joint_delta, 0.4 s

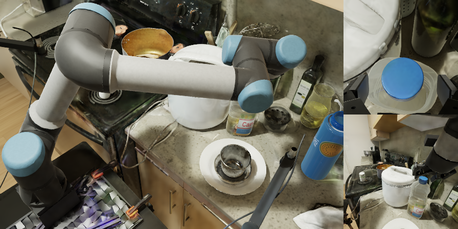R joints -229 -58 64 -90 -56 -101, 662 -341 230, 37 44 -82, 76 -65 0, 68. Camera -101 -677 925, 49 45 -74, 68 -74 0

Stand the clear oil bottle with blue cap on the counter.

R508505516474500509496
